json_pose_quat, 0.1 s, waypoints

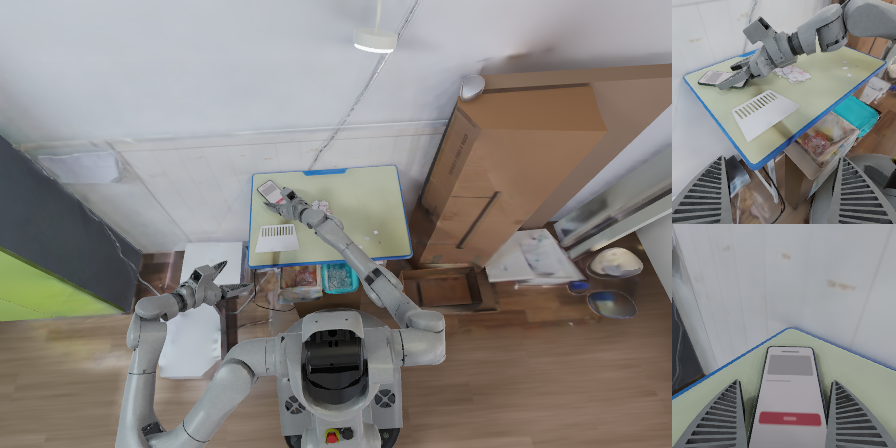R 709 222 23, 67 57 -48, 64 -76 0, 97. L 319 324 150, 55 -50 -67, -67 -74 0, 119. Camera -139 -15 1327, 47 -1 -88, -6 -100 -2
{"right": {"position": [0.709, 0.222, 0.023], "rotation": [0.175, -0.807, -0.295, -0.480], "gripper": 0.097}, "left": {"position": [0.319, 0.324, 0.150], "rotation": [0.146, 0.852, -0.328, 0.380], "gripper": 0.119}}

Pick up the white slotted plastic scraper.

{"right": {"position": [0.708, 0.222, 0.034], "rotation": [0.176, -0.809, -0.294, -0.478], "gripper": 0.100}, "left": {"rotation": [0.146, 0.853, -0.325, 0.381]}}
